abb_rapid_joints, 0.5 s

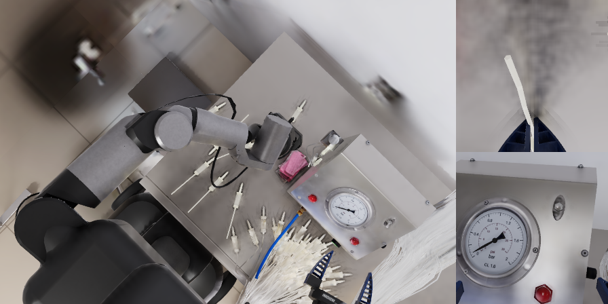R joints 29 -9 -32 -131 97 -50 34, 338 -326 210, 93 25 -28, 26 -97 -1, 102. L joints -81 19 -93 -55 -116 -48 17, 517 14 16, 39 -4 -92, -4 100 -6, 2. Camera 287 50 1232, 4 3 -100, 70 -71 1
T_ROB_R: MoveAbsJ [28.9,-9.4,-31.8,-131.1,96.7,-50.0,33.7], vmax, fine, tool0;
T_ROB_R: g_MoveTo 102.2;
T_ROB_L: MoveAbsJ [-81.0,19.0,-93.3,-54.9,-116.5,-48.5,17.2], vmax, fine, tool0;
T_ROB_L: g_MoveTo 2.3;

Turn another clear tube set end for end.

T_ROB_L: MoveAbsJ [-82.2,22.0,-92.8,-66.8,-113.0,-56.2,13.3], vmax, fine, tool0;
T_ROB_L: g_MoveTo 0.0;
